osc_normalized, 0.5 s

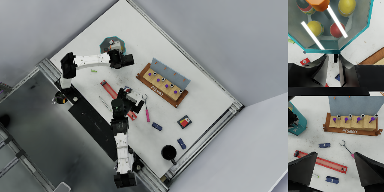R 261 -84 255, 84 25 -48, 24 -97 -7, 89. L 363 176 121, 29 49 -82, 84 -54 -2, 26. Camera 116 -321 1487, 15 16 -98, 72 -70 0

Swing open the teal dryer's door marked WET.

[0.000, 0.000, 0.000, 0.000, 0.000, 0.000, -0.99, -0.002, 0.001, 0.004, 0.000, 0.000, 0.000, 0.43]
